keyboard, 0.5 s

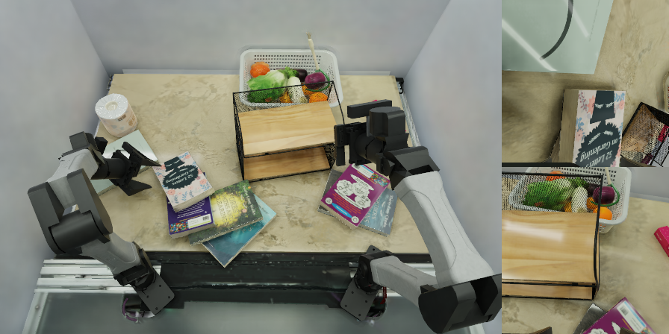R 263 715 440, -14 68 72, 98 -1 20, 74. L -289 856 443, 49 76 43, 46 -65 61, 74. Camera 939, 0 87 49, 100 -1 0

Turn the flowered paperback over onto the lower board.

R> d1 r1
